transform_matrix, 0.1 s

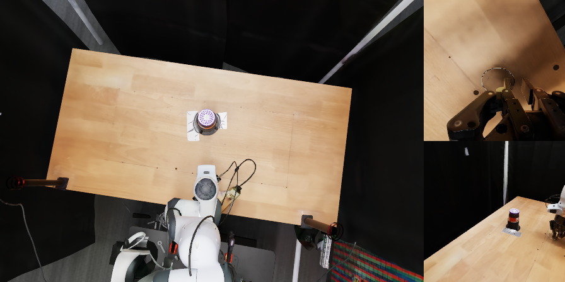R 397 60 20, -1 0 -100, -82 58 0, 23. Camera 423 47 1582, 11 2 -99, 18 -98 0
matrix: -0.577 -0.817 -0.006 0.397 -0.817 0.577 -0.004 0.060 0.006 0.003 -1.000 0.020; gripper: 0.023

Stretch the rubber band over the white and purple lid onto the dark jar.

matrix: -0.577 -0.816 -0.006 0.399 -0.816 0.577 -0.002 0.057 0.005 0.004 -1.000 0.015; gripper: 0.024
